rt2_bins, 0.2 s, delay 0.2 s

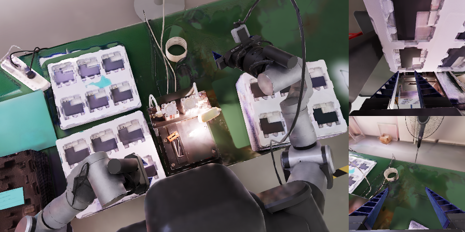R 539 -325 197, 80 20 -57, 26 -96 3, 103. L 215 64 128, 2 -26 -96, 100 5 0, 45. Camera 129 -1 1085, 24 -8 -97, -31 -95 0

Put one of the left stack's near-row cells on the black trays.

0 128 128 128 128 128 128 0 128 130 121 128 128 128 146
